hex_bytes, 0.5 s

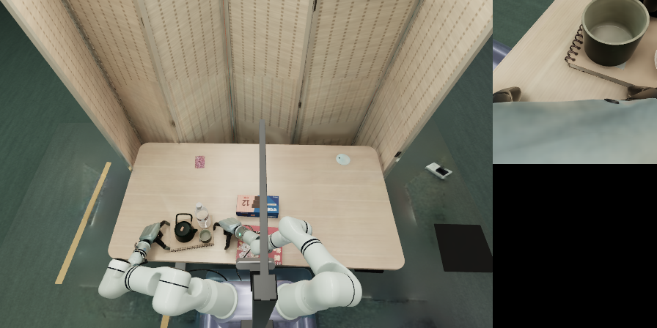R -144 1334 472, -57 71 -42, -51 10 86, 104, tips -17 62 144, -22 154 144, -29 68 88, -42 76 74, -56 79 64. L -395 1339 483, 58 81 7, -15 2 99, 105, tips -12 63 143, -2 158 145, 13 72 90, 29 80 81, 45 84 69. Camera 1348, -1 83 56, 100 2 0

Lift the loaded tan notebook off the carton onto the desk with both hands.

7C67E27B77FC7FF80800080080080080080080080080080080080080080080080085E80A7A27E583C7DE000800800800800800800800800800800800800800800800
